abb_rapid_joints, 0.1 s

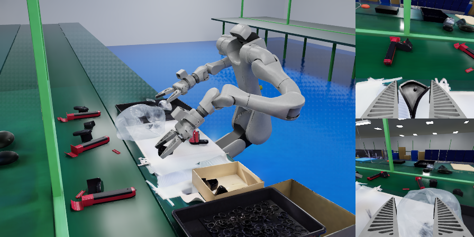R joints -152 -27 36 -155 38 -5 8, 355 -246 187, 90 31 -31, 33 -94 0, 96. L joints 86 65 -11 -132 -103 41 47, 539 278 115, 73 -10 -67, -4 -99 10, 78. Camera 982 1678 803, -33 -88 -34, -94 35 0
T_ROB_R: MoveAbsJ [-152.4,-27.5,36.0,-154.6,38.1,-4.9,8.1], vmax, fine, tool0;
T_ROB_R: g_MoveTo 95.8;
T_ROB_L: MoveAbsJ [85.8,65.4,-10.7,-132.4,-102.9,41.5,46.8], vmax, fine, tool0;
T_ROB_L: g_MoveTo 77.7;

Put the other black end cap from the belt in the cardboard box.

T_ROB_R: g_MoveTo 98.0;
T_ROB_L: MoveAbsJ [96.9,62.6,-21.6,-135.1,-102.9,42.8,47.1], vmax, fine, tool0;
T_ROB_L: g_MoveTo 44.9;
